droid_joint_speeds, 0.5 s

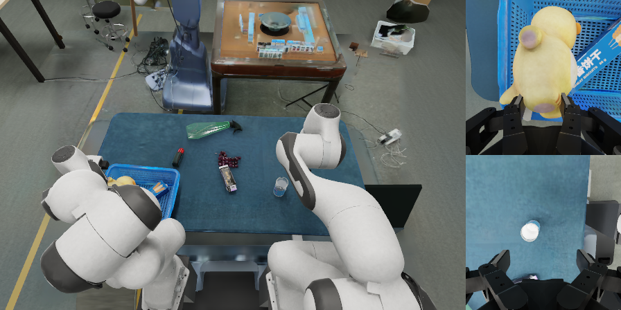R joints 1 -42 -1 -153 -1 114 45, 337 -251 318, 4 0 -100, -100 -1 -4, 85. L joints 40 -23 10 -162 4 142 -1, 246 518 176, 5 2 -100, 3 -100 -2, 43. Camera -186 -10 1157, 56 1 -83, 5 -100 2

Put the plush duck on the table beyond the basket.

[0.00, 0.00, 0.00, 0.00, 0.00, 0.00, 0.00, 0.00, -0.01, -0.27, -0.09, 0.24, -0.04, -0.50, -0.06, 0.96]
